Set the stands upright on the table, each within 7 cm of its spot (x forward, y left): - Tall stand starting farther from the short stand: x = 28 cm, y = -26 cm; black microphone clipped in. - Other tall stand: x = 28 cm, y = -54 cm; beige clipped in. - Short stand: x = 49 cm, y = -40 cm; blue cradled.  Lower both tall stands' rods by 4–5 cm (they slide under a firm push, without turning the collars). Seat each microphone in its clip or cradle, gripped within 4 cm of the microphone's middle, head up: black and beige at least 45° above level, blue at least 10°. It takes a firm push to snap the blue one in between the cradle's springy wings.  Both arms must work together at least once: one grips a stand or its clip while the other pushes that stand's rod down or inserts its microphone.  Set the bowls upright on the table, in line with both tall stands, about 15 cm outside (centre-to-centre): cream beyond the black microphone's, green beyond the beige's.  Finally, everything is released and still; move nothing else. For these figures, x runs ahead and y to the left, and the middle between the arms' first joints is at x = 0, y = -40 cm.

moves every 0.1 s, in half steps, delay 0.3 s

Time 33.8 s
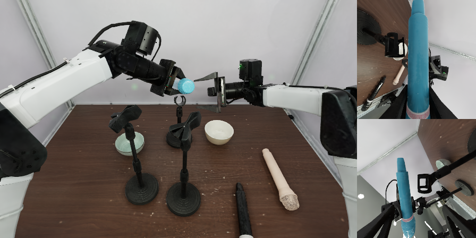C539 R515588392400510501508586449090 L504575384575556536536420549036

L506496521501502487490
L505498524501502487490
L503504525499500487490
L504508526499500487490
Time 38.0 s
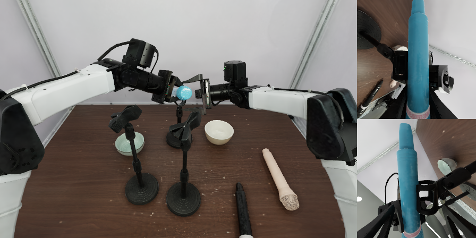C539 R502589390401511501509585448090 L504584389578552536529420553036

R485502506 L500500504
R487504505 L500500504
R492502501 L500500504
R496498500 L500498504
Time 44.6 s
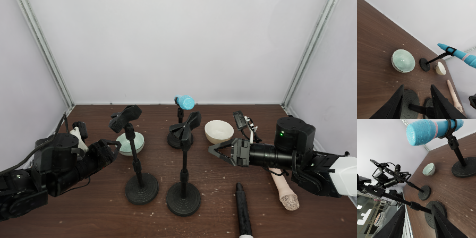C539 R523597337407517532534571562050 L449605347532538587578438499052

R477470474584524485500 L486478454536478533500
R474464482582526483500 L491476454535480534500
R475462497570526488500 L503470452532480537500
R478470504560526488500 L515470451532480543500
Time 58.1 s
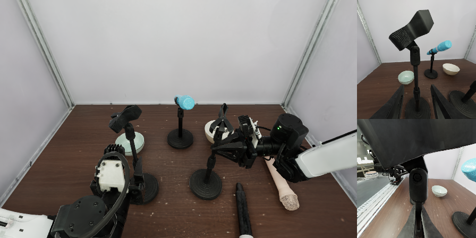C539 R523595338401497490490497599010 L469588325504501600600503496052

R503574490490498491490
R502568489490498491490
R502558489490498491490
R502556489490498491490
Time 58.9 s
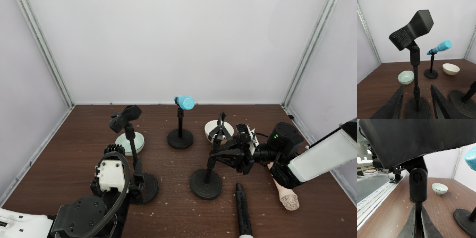C539 R523601338401496490490497599010 L469588325504501600600503496052

R501518491489496489490
R502506489489496489490
R502506489490496491490
R501506487491496493490
R499502487496494495490
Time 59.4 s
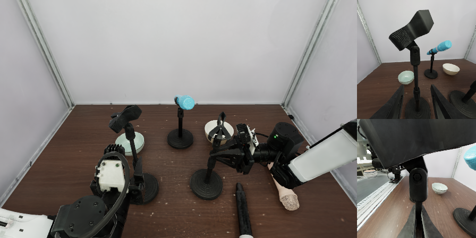C539 R523601338400497491491498600010 L469588325504501600600503496052

R499502487497494497490
R499502487497494497490
R499502487497494499490
R500502489497494499490
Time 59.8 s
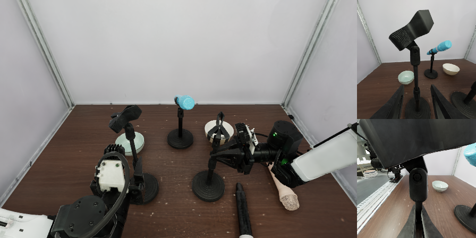C539 R523601338400499492492501600010 L469588325504501600600503496052

R500502489497494499490
R500500489
R500502489
R501502491
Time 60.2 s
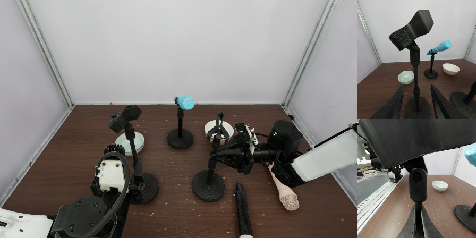C539 R523601338400499492492502600010 L469588325504501600600503496052

R500500494
hold
hold
hold
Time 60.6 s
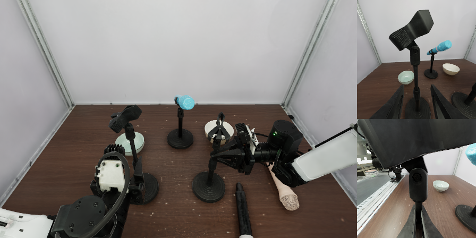C539 R524601338400500490490502600010 L469588325504501600600503496052

R499500498499500498540 L498502511
R499500498499500498540 L497504525
R500500500500500500534 L495504543500498500500
R497478514513506506500 L496506557
R495468521519508510500 L501506558
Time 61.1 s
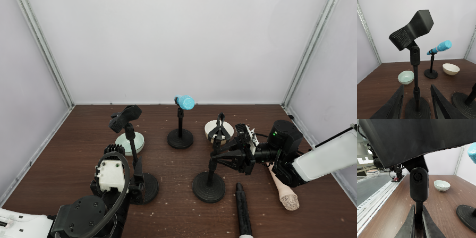C539 R524603336401501488488506599031 L469588326504501600600503496052

R495468521519508510500 L508506553
R511468522519508510500 L515508539
R526472522516506507500 L515510528
R551480521513506506500 L514510518499504503493
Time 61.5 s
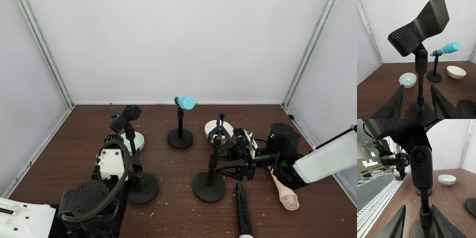C539 R524606335401503486487511598049 L467588333501501600600502499052

R573486517511504502500 L511510511499502503493
R580492501515502501500 L508508510499502503491
R577502483516498498500 L507508508499500503495
R557516465517496494500 L505510509499500503491
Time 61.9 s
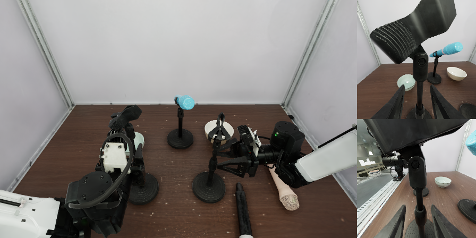C539 R528604338401502490490507599049 L468588336502501600600502498048

R542528458518496491500 L505510509499500503494
R529534452519496488500 L504510509499500503491
R524538450518496486500 L502506506499500503495
R519542450518496485505 L501500504500500500492
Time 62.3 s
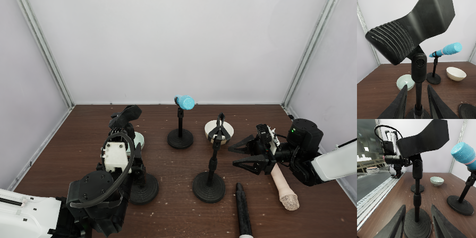C539 R538603338400503492492498600049 L468588337502501600600502498037

R516546447517496483505 L503500501500500500495
R510548447517496478505 L502500499501500502491
R506550444518496476500 L500502500501500502494
R501550442519492471500 L500500500501500502475
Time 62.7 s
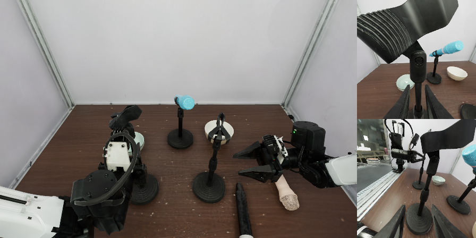C539 R541604332401509491490486599051 L469589337502501600600503498028

R498548439522488468500 L500498500500500500478
R496546439522484463500 L500498500500500500489
R497538443526482462500 L500498500500500500490
R499530447531478458500 L498498501501500502490
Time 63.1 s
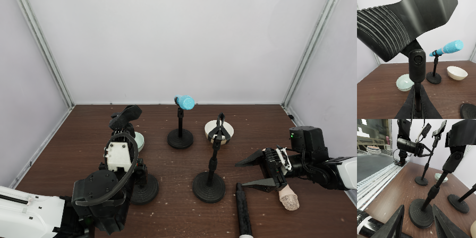C539 R541608325402519491486476596054 L469589338502502600600503498011

R502528445533474453500
R508528443534470448505
R516528442533468447505
R525528443532466445500 L498502501
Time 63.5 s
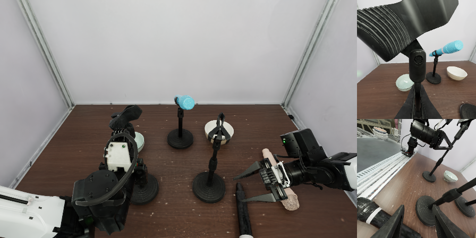C539 R539612317408537486473467590054 L469589338502502600600502498011

R532528445531464443500 L500508500
R536526450533464440500 L498514501
R540524453533462440500 L498518501
R544524457531462441500 L496524500
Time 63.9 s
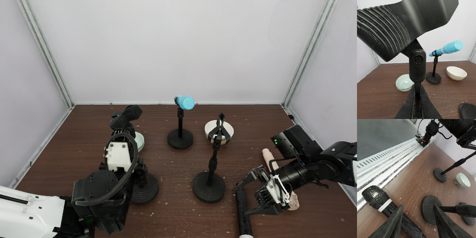C539 R538614309422559481451460577058 L469589338502501600600503498011

R544524464531462443500 L495528498
R545526472531462441500 L495528498
R543530477529462442500 L495528498
R536534488528462440500 L493528498
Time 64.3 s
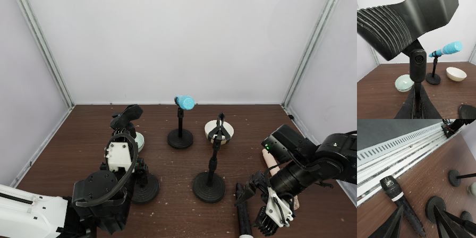C539 R540616302443580480428463559058 L469589338502500600600501498011

R533536498526462441500 L492528497
R524534508525464443500 L492528497
R519532516522464446500 L492528497
R516526520519470454500 L495528498496500506490
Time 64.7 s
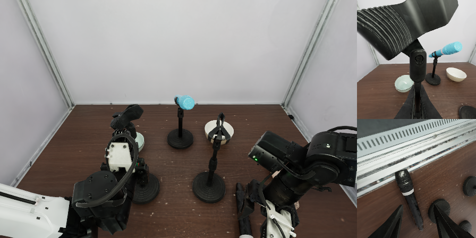C539 R542620298468593484411475538058 L470589338502500600600501498011

R516522520515474460500 L495528498496500506490
R520512512509484473500 L495526498496500506490
R519506505505488481500 L495526498496500506490
R519500499501492487500 L495526498494500507490
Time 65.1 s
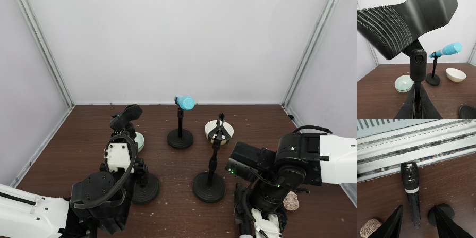C539 R542625299491599491403493521058 L469589338503499600600500497011

R516500496500494489500 L496526500494498507490
R513500495498496490500 L496528500494498507490
R513500495498496490500 L495528498494498507490
R511500496497496493500 L495526498494498507490
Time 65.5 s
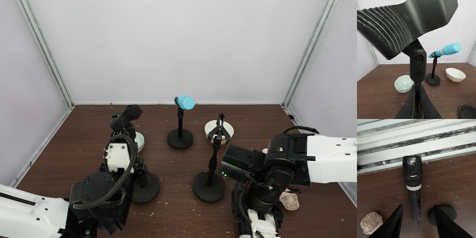C539 R543626301497600495401498517058 L469589338503499600600500497011

R509502496498498494500 L496526500494498507490
R507500495 L496526500494498507490
R504500499 L495526498494498507490
L495526498494498507490
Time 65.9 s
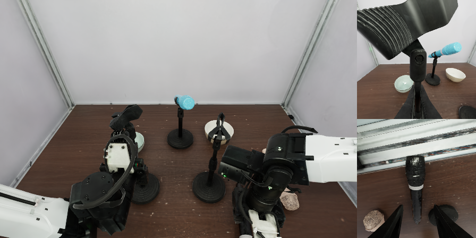C539 R544626300501600495401501516058 L469589338503499600600500497011

L495528498494498507490
L496528500494498507490
L496526500494498507490
L496532500494498507490
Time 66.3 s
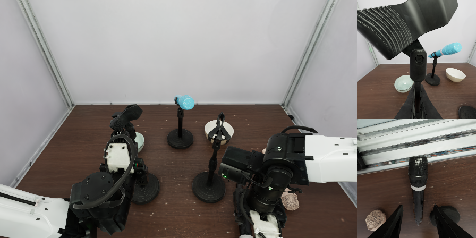C539 R545626300502600494401503515058 L469589338503499600600500497011

L495538498494498507490
L495548498494498507490
L495558498494498507490
L495568498494498507490
L495574498494498507490
L495574498494498507490
L494574496494498507490
L492570497493498505490
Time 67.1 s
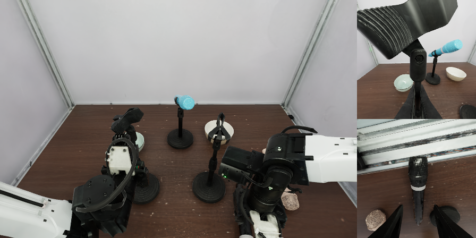C539 R545626300502600494401503515058 L470592338503499600600500497011

L492566497493500505490
L492560497493500505490
L492558497494500507490
L493550498494498507490
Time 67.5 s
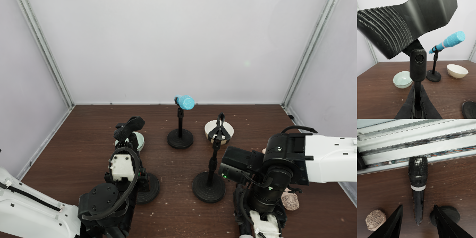C539 R545626300502600494401503515058 L470598338503499600600501497011

L493544498494498507490
L492544497493498505490
L492544497491498505490
L493532498491498505490
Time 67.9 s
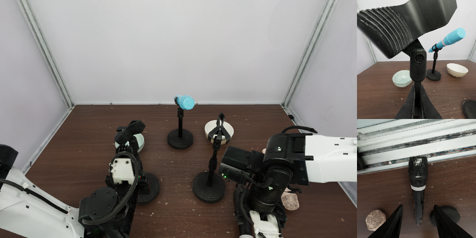C539 R545626300502600494401503515058 L470600338504498600600500496011

L493522498492498507490
L493508498491498505490
L493498498491498505490
L493498498493498505490
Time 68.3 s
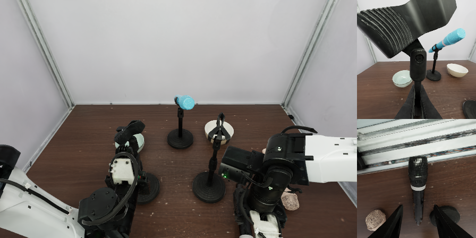C539 R545626300502600494401503515058 L470600338504497600600500496011

L495500498494496507490
L495500498496496506490
L495500498496496506490
L495500498498496505490
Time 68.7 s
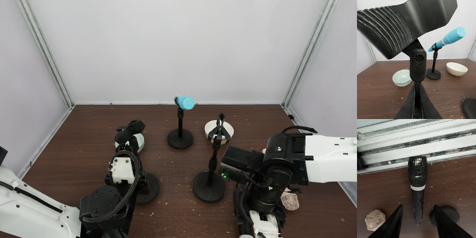C539 R544626300502600494401502515058 L470600338504500600600501496011

L495500498498496505490
L496500500498496505490
L496500500498496505490
hold
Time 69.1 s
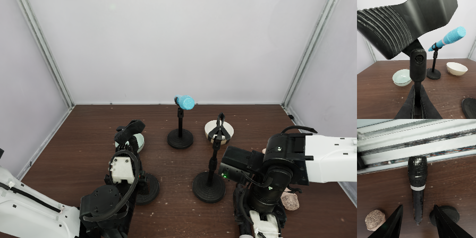C539 R544626300502600494401502515058 L469600338504500600600501496011

hold
hold
hold
hold
